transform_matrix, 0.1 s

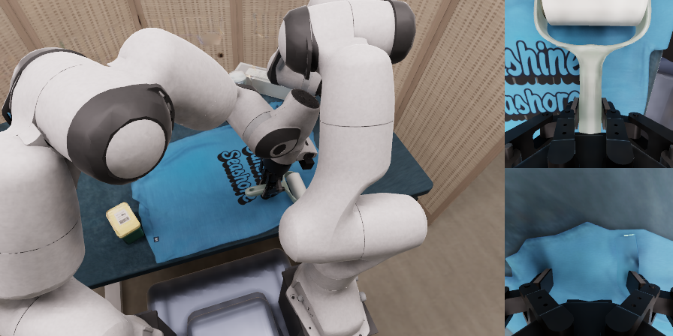R 561 -392 11, 0 18 -98, -100 0 0, 85. L 285 -189 78, 0 25 -97, -100 -1 -1, 24. Camera -198 -10 861, 57 -17 -80, -29 -96 0
right matrix: 0.001 -1.000 -0.005 0.561 -0.984 -0.002 0.179 -0.392 -0.179 0.005 -0.984 0.011; gripper: 0.085
left matrix: 0.008 -1.000 0.003 0.285 -0.968 -0.007 0.250 -0.189 -0.250 -0.005 -0.968 0.078; gripper: 0.024

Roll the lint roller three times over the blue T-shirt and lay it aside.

right matrix: 0.005 -1.000 -0.004 0.562 -0.984 -0.006 0.177 -0.391 -0.177 0.003 -0.984 -0.006
left matrix: 0.013 -1.000 -0.011 0.278 -0.966 -0.016 0.258 -0.193 -0.258 0.007 -0.966 0.071; gripper: 0.000
